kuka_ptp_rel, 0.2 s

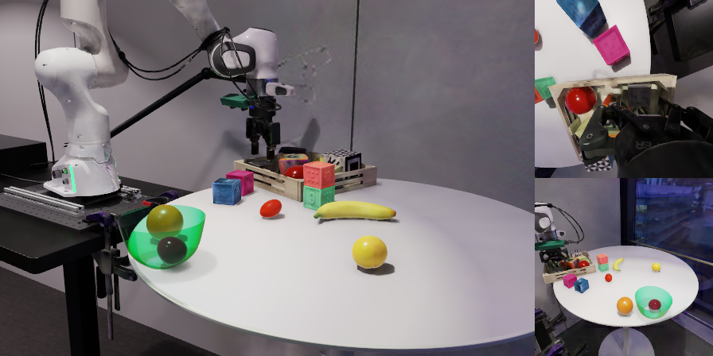R joints -5 6 40 -142 -9 147 -20, 383 280 76, 1 -1 -100, -90 43 -1, 83. Camera 1177 -891 375, -54 81 -25, 83 55 0

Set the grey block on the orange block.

PTP_REL {A1 0.72, A2 1.97, A3 -1.13, A4 -0.03, A5 -2.50, A6 1.42, A7 1.78}
GRIP(82.5)
